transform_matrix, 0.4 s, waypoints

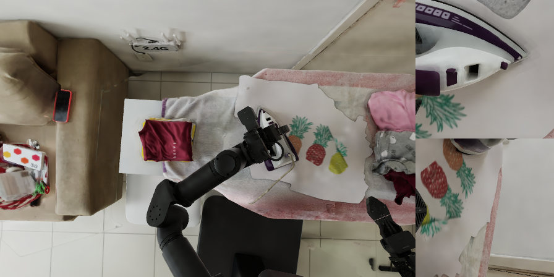R 314 -275 153, 78 45 -43, 50 -87 -1, 0. L 493 83 113, 17 -41 -89, 55 -71 44, 58. Camera 401 325 1089, 4 0 -100, 16 -99 0
right matrix: 0.374 0.497 0.783 0.314 0.207 -0.868 0.452 -0.275 0.904 -0.007 -0.428 0.153; gripper: 0.000
left matrix: 0.815 0.553 0.174 0.493 0.571 -0.710 -0.413 0.083 -0.104 0.436 -0.894 0.113; gripper: 0.058

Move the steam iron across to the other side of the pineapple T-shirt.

right matrix: 0.374 0.497 0.783 0.314 0.208 -0.868 0.452 -0.275 0.904 -0.006 -0.427 0.153
left matrix: 0.811 0.559 0.176 0.494 0.576 -0.706 -0.411 0.086 -0.106 0.435 -0.894 0.112; gripper: 0.066
